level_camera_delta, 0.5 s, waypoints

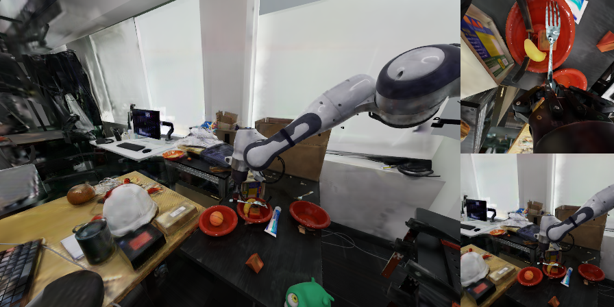R 30 459 569, -10 99 -5, -15 -7 -99, 14. Camera 565, 0 36 93, 100 -1 0

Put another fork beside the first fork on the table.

R543461511502494497486
